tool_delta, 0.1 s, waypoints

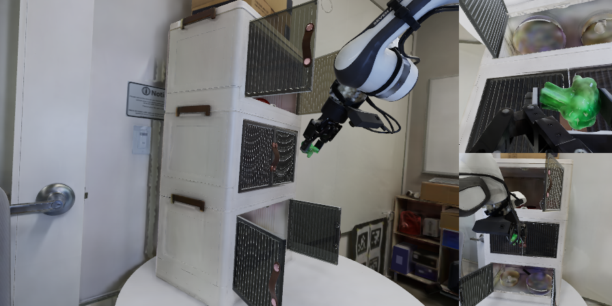R 245 -10 775, -32 81 48, -78 6 -62, 62. Camera 440, 0 2 100, 100 -6 0

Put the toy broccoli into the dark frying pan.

R490504531493492502461
